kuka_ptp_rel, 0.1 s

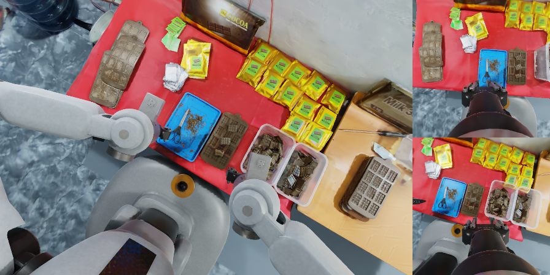R joints 45 41 -89 126 162 -28 65, 356 -141 153, 13 3 -99, 26 -96 0, 45. L joints -25 -38 72 -125 -162 10 -79, 354 143 120, 14 0 -99, 7 -100 1, 28. Camera 355 -19 895, 6 3 -100, 50 -87 0

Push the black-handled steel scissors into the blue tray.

END
